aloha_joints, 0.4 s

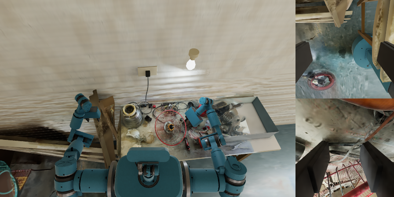R joints 148 -83 63 42 61 -102 -97, 515 -303 18, -24 53 -82, -91 -42 0, 34. L joints -131 -78 113 -114 -41 141 -46, 464 418 213, 1 -2 -100, -1 -100 2, 72. Camera -155 -5 1405, 56 1 -83, 0 -100 -1
[-2.283, -1.364, 1.970, -1.985, -0.723, 2.469, -0.794, 1.00, 2.584, -1.454, 1.106, 0.734, 1.066, -1.774, -1.697, 0.48]

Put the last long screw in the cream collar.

[-2.289, -1.362, 1.968, -1.979, -0.725, 2.467, -0.790, 1.00, 2.675, -1.411, 1.122, 0.703, 1.094, -1.853, -1.699, 0.44]
